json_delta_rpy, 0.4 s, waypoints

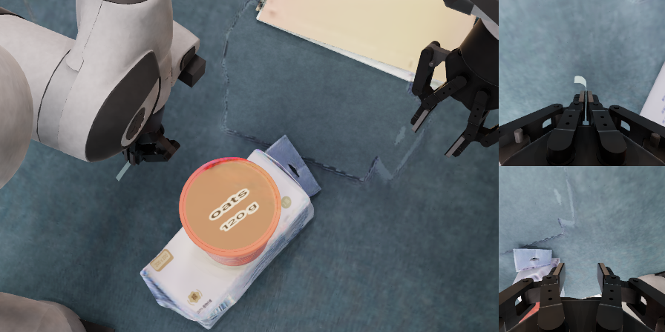R 380 -150 161, -45 17 -88, -42 -91 4, 40. L 277 203 77, -20 7 -98, -32 -95 0, 2. Camera 72 -11 903, 27 8 -96, 28 -96 0

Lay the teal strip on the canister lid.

{"right": {"position": {"x": 0.2, "y": -0.1, "z": 0.1}}, "left": {"position": {"x": -8.3, "y": -21.5, "z": 93.2}, "rotation": {"roll": 0.0, "pitch": -0.1, "yaw": -0.1}, "grip": 0.00}}
